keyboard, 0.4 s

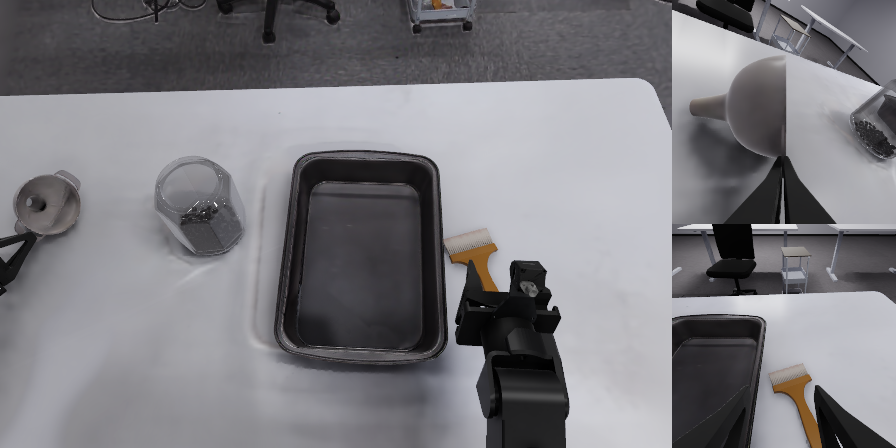R 178 558 220, 5 35 94, 100 0 -6, 49. L -519 671 328, 51 28 81, 81 -47 -35, 1. Camera 720, -3 89 46, 100 3 0

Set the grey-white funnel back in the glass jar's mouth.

L> d2 r35 w1 k1 e1 l1 x1
